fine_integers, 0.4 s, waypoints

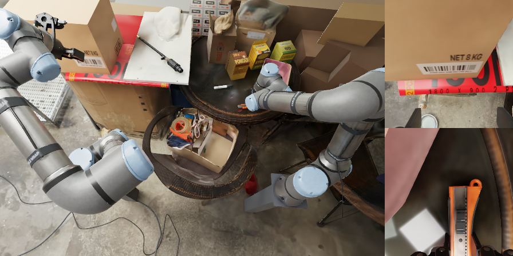R 496 -321 16, 0 0 -100, -98 -21 0, 27. L 368 534 438, 48 1 -88, -1 -100 -2, 88. Camera -222 11 1081, 44 2 -90, 8 -100 2
49607,-32053,1618,-24416,19765,92,2704,36786,53433,43809,-30317,272,-7738,8758

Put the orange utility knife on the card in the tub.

49664,-32085,3084,-24415,19763,84,39,36787,53434,43810,-30317,272,-7738,8760
